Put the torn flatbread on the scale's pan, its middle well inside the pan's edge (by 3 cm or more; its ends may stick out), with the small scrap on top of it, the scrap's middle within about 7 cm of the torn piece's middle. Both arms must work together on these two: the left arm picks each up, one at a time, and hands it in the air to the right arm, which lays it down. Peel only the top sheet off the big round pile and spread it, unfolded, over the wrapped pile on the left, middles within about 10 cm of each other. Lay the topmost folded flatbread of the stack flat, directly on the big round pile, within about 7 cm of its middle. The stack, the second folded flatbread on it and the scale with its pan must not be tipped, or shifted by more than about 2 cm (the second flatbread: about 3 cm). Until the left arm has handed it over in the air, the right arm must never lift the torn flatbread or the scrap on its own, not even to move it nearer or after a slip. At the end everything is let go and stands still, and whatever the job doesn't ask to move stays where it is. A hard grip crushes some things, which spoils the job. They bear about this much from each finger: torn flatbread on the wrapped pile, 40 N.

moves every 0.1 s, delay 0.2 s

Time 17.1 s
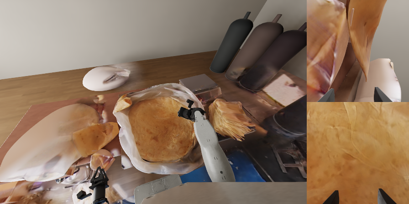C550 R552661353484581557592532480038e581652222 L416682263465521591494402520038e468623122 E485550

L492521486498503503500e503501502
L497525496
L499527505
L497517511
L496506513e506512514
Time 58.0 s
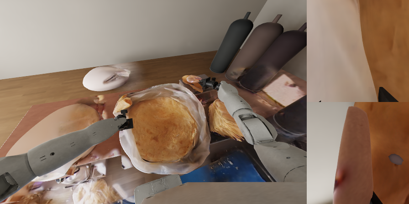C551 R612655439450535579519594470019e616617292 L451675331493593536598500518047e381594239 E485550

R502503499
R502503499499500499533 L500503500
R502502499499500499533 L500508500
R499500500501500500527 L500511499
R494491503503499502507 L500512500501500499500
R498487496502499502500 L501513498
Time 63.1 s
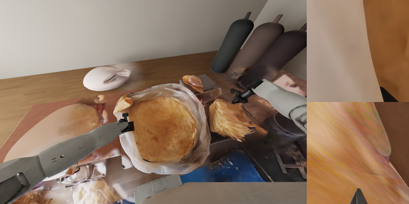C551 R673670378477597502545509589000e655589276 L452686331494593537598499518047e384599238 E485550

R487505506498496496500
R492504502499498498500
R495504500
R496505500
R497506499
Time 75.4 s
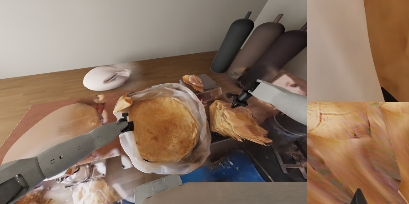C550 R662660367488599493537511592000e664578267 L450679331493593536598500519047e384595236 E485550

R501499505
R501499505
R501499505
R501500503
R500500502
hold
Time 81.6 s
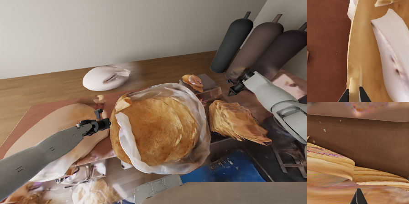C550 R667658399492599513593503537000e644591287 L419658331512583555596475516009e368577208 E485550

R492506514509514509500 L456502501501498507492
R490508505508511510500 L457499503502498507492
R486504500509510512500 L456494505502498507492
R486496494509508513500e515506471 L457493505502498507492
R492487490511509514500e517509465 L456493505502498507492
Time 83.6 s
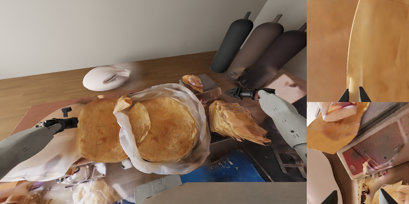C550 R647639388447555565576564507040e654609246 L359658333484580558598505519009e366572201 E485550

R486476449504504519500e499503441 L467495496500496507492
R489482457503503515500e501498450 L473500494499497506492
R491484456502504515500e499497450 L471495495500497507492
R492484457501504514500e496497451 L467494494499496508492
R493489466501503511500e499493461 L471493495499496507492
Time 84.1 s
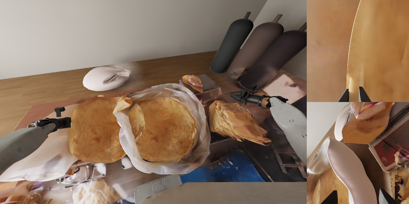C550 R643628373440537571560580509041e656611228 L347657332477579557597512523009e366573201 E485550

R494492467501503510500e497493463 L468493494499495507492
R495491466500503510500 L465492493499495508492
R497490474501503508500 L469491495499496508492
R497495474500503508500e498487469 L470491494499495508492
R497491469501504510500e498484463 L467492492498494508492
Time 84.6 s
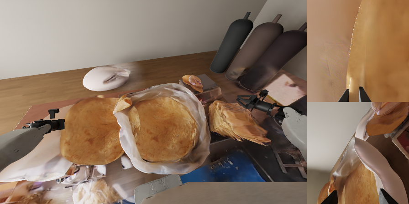C550 R641620357439523576544589508041e656610209 L335658328467579552594521527009e366573200 E485550

R499490472500503508500e499483468 L471493493499496507492
R499492470500504509500 L471492493498496508492
R499494467500505510500 L468492491497494509492
R499494475501504507500 L472492493498495508492
R502498473500505507500e476507472 L472491494499496508492
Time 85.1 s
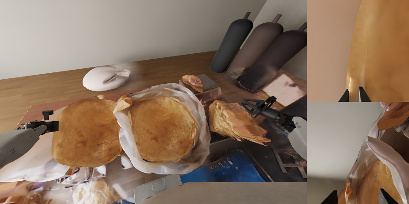C550 R640615345441513580530595507041e654609195 L324658323457579545590531532009e366572201 E485550

R502495469499507509500e469509468 L467491491498495509492
R501492475501505508500 L472492493499495507492e503504501
R502500473499506507500 L472492493498495507492e504505502
R503499469499507508500e465507470 L468496489497494509492
R503498462499509509500e454510464 L464500484496494510492
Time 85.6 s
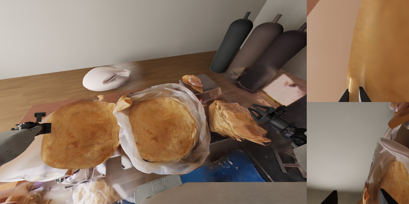C550 R641612333448505585518598505041e642614180 L312656319447576537584540536009e366573201 E485550

R505506459497511510500e448510462 L463498486496494510492
R505509460497512510500e447507464 L462497486496494509492
R506509461497512509500e447504466 L461497487497495509492
R506516462495512508500e446503470 L464500487498496507492
R506519463494512507500e445502474 L464501487499496507492
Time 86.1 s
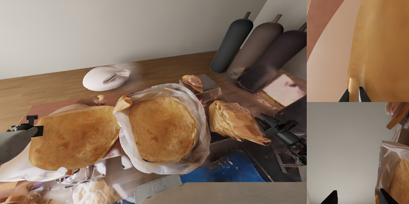C550 R642613319459502591506600501041e627618167 L298658312436572527576552540009e367576204 E485550

R505522466494512507500e447502479 L464502488500497506492
R505521469494512506500 L465502489499498505492e506508510
R504523473493511506500 L466506489500499504492e506512510
R503526474492510505500e459503488 L467513485500499503492
R502526476492509504500e460505493 L471513486
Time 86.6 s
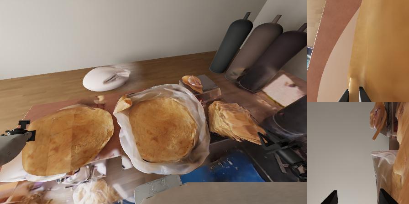C551 R647631298481509598493599490041e601627152 L281669308431569522571558541009e369586210 E485550

R501523480494508504500 L473507489499499503492
R499519485495506503500 L478503494500499503492
R500510491497504502500e482504500 L485499498501500503492
R500508492497503501500e483505502 L489498500501501503492
R500508493498503502500 L488498500
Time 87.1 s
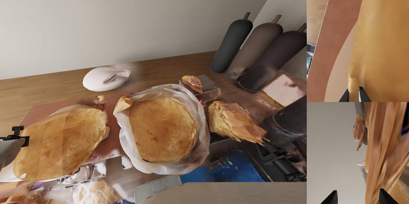C551 R647642289493520598485597479041e587627148 L270676301431569520570558541009e372591216 E485550

R499507495498502502500 L486498498
R500506495498502501500 L488497500
R500506495498502501500e489502501 L490496501
R499506495e488503502 L491495501
R499505496499502501500 L490495500
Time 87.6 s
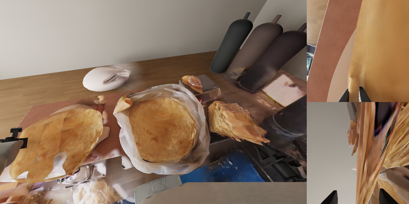C551 R648646286496524597482595476041e582628148 L266679300431569521570559540009e374593219 E485550

R500505496499502501500 L490495500
R500503497 L492495501
L495494503
L496493504
L496492503
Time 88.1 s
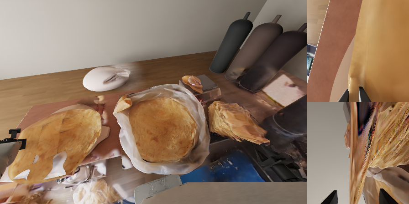C551 R648649284498525597480595475041e579628149 L264680298430569521570559541009e375595222 E485550

L496492503
L497494502
L499496502
L499497501
L499498500
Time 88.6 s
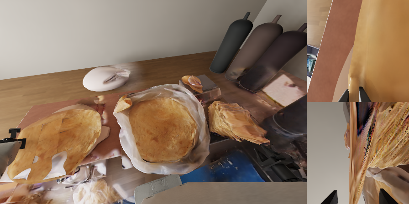C551 R648649284498526597480595475041e578628149 L263679299429568521569560540009e375595222 E485550

hold
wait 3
R500500508 L500498500500500500537
R501501517 L500499500500500500537
R500502522 L500499500500500500528
R499500523 L501500501500500499508
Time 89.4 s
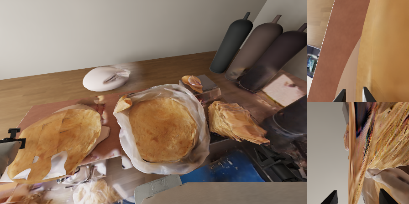C551 R648650285499526596480595474041e579629149 L263678299429567521569560541026e375595222 E485550

R499501519 L505488499
R500502517 L509477497
R500502516e501510515 L510467493
R500501515e501510514 L507462486
R499499513 L506469488
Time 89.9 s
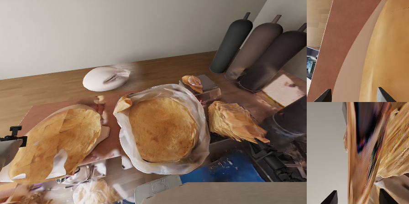C551 R648652294499526597480595474041e582634155 L267674301430567522570560540044e372591216 E485550

R500500510 L514474491
R500501510 L524477492
R501501506 L520485495
R499498504500500500460 L518488489
R500498501500500499460 L523488486
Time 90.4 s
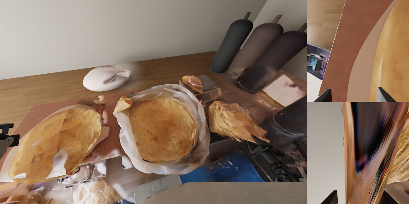C551 R648653299499526597480595474041e582637160 L274659298429567523569559541044e366580201 E485550

R500498501500500499474 L532488487
R500499501500500500492 L528486486
R499499501500499500493 L525486487
R499499501500499500493 L522489488
R500499501500500500493 L519492490
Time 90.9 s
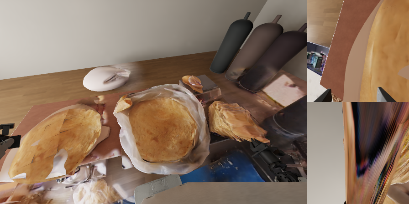C551 R648653300499526597480595475007e582638160 L285653294429567522569560541044e364573191 E485550

L511495493
L508496495
L508496495
L510496495
L508497494
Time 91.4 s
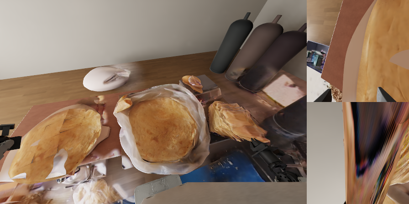C551 R648653300499526597480595475007e583638161 L293649291429567522569560541044e363569185 E485550

L507497494
L506497495
L506497496
L506498496
L504499496
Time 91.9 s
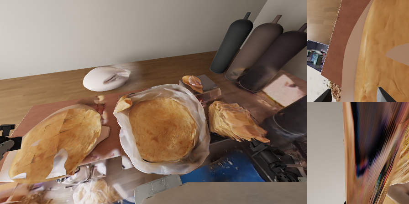C551 R648653300499526597480595475007e583638161 L297647290429567522569560541044e363567182 E485550

L501500496
L500501497
L500501497
L500501497
L500501497
L500501498
hold
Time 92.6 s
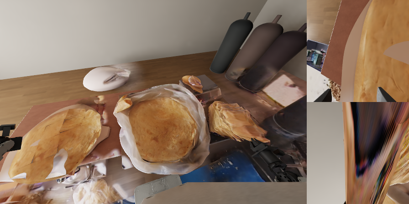C551 R648653300499526597480595475007e583638161 L298647289429567522569560541044e363566182 E485550

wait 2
R500500504
R500502509
R500503514
R500503515
R500503516
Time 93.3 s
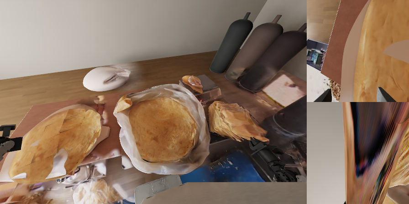C551 R648653302499525597480595475007e583639162 L298647289429567522569560541044e363566182 E485550

R501504516
R501505516
R500505516
R500505516
R499505516
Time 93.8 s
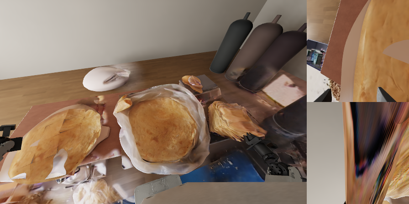C551 R648654310499525597480595476007e586642168 L298647289429567522569560541044e363566182 E485550

R499506516
R500506515
R500504509
R500503503
R501495498
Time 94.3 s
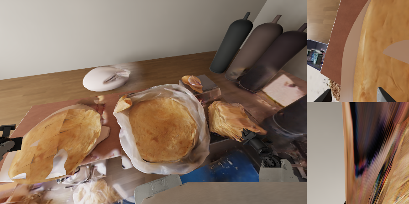C551 R648656317499525597480595476007e588645174 L298647289429567522569560541044e363566182 E485550

R502487496
R506470500
R509454505
R508463505
R504479504503500499493e501502507
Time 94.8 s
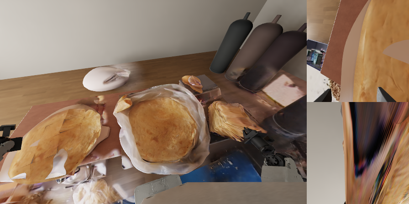C551 R649651318499528596479594472006e590645175 L298647289429567522569560541044e363566182 E485550

R501494500e494502505
R500496500
R502494500
R502493500
R501494500
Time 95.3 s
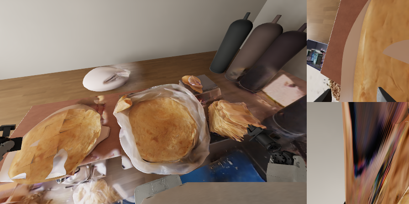C551 R650646319499528596480594472007e592645176 L298647289429567522569560541044e363566182 E485550

R500495500
R499497500
R500498500
hold
hold
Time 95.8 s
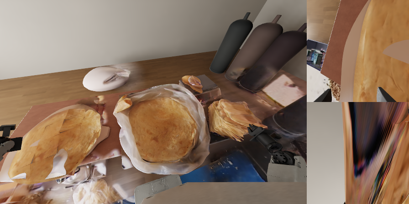C551 R651644319499527596480594474007e592645176 L298647289429567522569560541044e363566182 E485550

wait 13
R487498499501496499493
R473498499502492498493
R465499498502490498493
R466502495501491499493
R469501495501491499493
R468500496501491498493
R467501496501491498493
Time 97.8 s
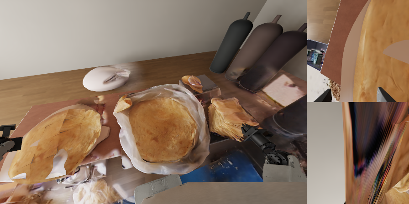C551 R637643319486522596486596476007e590644173 L298647289429567522569560541044e363566182 E485550

R466499496502490499493
R467500496502490499493e514487484
R468501496501491498493e519485483
R469502495500490496493
R471500496501491497493
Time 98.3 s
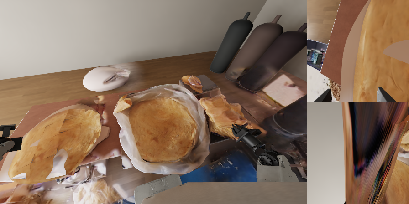C551 R619642318470518594492597478007e590642169 L298647289429567522569560541044e363566182 E485550

R467498498502491499493
R466499497502491499493e517489492
R468501497502491498493e521488491
R470505495500491497493
R472505496500493497493
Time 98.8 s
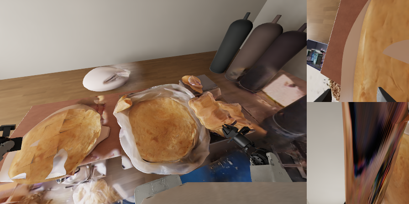C551 R602642317456515588498598482006e594639165 L298647289429567522569560541044e363566182 E485550

R467503498502493499493e509495498
R468505498502493499493e512494498
R471508497500493498493
R473510497500495498493
R470509498501495499493
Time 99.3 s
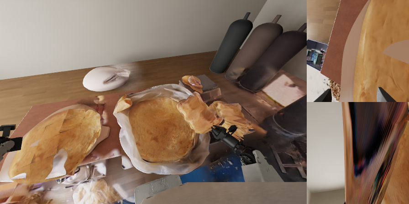C551 R586644316445515582504599484006e599636164 L298647289429567522569560541044e363566182 E485550

R469511498501495500493e510496500
R472512499501496500493e513495501
R474515497500496498493
R475517497500497498493
R472517498
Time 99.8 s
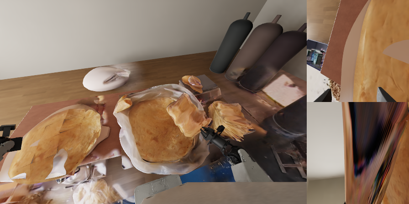C551 R572649315438513577505599487006e601636164 L298647289429567522569560541044e363566182 E485550

R472517499500498500493e500501503
R473515500e503501504
R473517498500497499493
R474516499
R474516500500498499493
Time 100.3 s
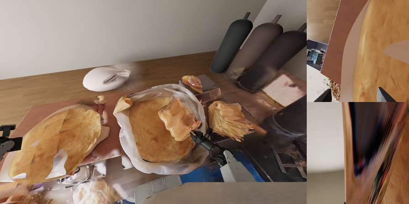C551 R557658313434515574508599488006e600637165 L298647289429567522569560541044e363566182 E485550

R472516499500498500493
R473516500501498500493
R473516500501498500493
R475515499
R484509500
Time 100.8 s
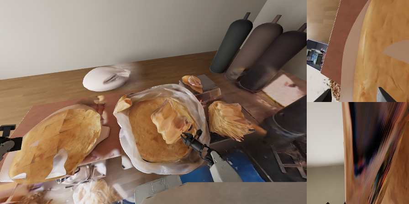C551 R543667313431514571509599489006e596640168 L298647289429567522569560541044e363566182 E485550

R489509500500500500493
R490511500
R491512501500499499493
R493508500
R497506501
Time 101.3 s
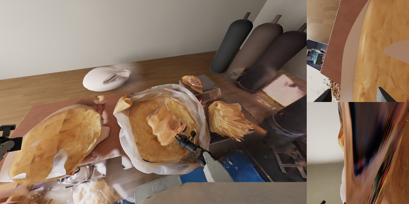C551 R535672312430514570510599490006e593642170 L298647289429567522569560541044e363566182 E485550

R498506500
R499509499
R499508499
R499508500
R499506500
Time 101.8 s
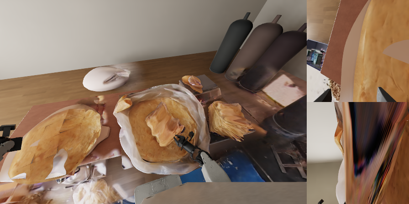C551 R534676312429514569510599490006e593642171 L298647289429567522569560541044e363566182 E485550

R499503500
hold
hold
hold
R499500501500500500535
R498499501500500500535
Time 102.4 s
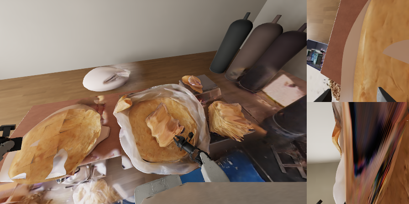C551 R534678312429514569510599490006e593643171 L298647289429567522569560541044e363566182 E485550

R499504501494500494527
R500509500488500488508
R500505499487500487500
R501503498488500488500
R507500493493500493500
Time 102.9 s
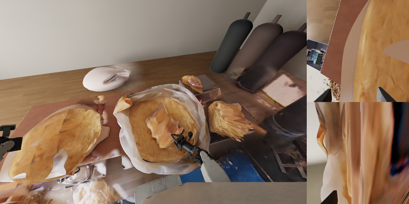C551 R534681313431526568519596481041e593643172 L298647289429567522569560541044e363566182 E485550

R512498488498500498500
R518499482
R519502477
R518493479
R515484482
